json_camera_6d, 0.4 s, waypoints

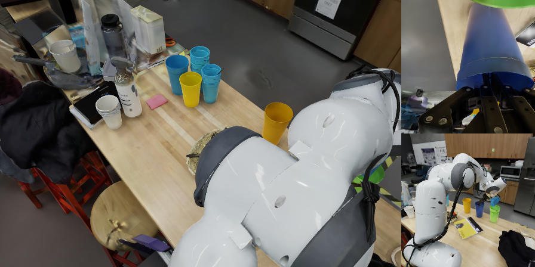R 355 15 863, -38 11 92, -78 49 -39, 11. Camera 821, 0 -63 -78
{"arm": {"position": [0.355, 0.015, 0.863], "rotation": [0.489, 0.866, 0.099, -0.783, 0.486, -0.388], "gripper": 0.011}}

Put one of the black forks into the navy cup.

{"arm": {"position": [0.354, 0.016, 0.862], "rotation": [0.490, 0.866, 0.097, -0.783, 0.486, -0.388], "gripper": 0.000}}
